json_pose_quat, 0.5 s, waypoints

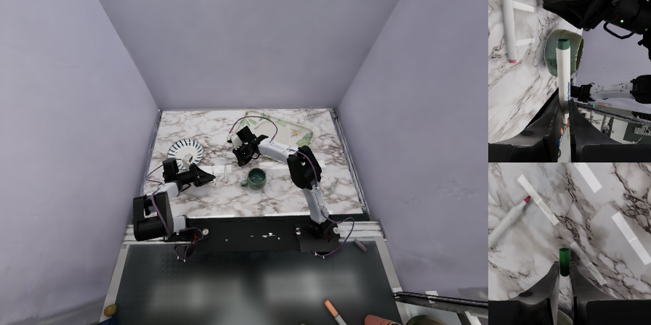R 359 52 32, 16 51 -85, 79 -58 -20, 11. L 240 187 111, 45 -85 -29, 14 -25 96, 11. Camera -160 42 959, 49 -1 -87, -2 -100 0
{"right": {"position": [0.359, 0.052, 0.032], "rotation": [0.204, -0.869, -0.411, -0.187], "gripper": 0.011}, "left": {"position": [0.240, 0.187, 0.111], "rotation": [0.579, 0.779, 0.195, 0.142], "gripper": 0.011}}

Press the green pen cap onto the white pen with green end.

{"right": {"position": [0.340, 0.058, 0.089], "rotation": [0.267, -0.880, -0.316, -0.234], "gripper": 0.000}, "left": {"position": [0.303, 0.145, 0.132], "rotation": [0.584, 0.770, 0.178, 0.185], "gripper": 0.000}}
